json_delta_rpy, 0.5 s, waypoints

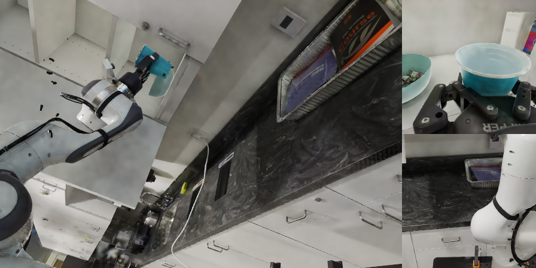R 759 124 617, 94 -20 -26, -21 -98 -1, 80. Camera 73 -539 541, 57 80 -21, 24 -40 -88

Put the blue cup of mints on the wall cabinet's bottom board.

{"arm": {"position": {"x": 81.3, "y": 2.6, "z": -0.1}, "rotation": {"roll": -0.7, "pitch": -0.9, "yaw": -1.0}, "grip": 0.92}}
